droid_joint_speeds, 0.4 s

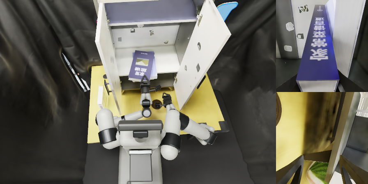R joints 11 67 -33 -123 -52 26 2, 423 -225 126, 88 16 -46, 43 19 88, 56. L joints -8 16 -71 -118 -118 71 -39, 447 -46 382, 100 1 0, 0 -1 -100, 34. Camera -176 11 1321, 48 -1 -88, -3 -100 -1

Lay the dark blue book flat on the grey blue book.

[0.00, 0.00, 0.00, 0.00, 0.00, 0.00, 0.00, 0.38, 0.01, 0.00, 0.01, 0.00, -0.01, 0.00, 0.00, 0.31]
